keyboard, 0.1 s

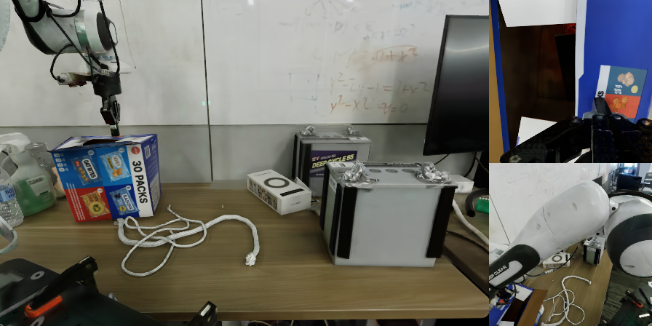R -404 171 803, 0 100 0, -21 0 98, 0. Camera 424, -1 33 95, 100 2 0

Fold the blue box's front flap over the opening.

> d1 r12 s8 x1
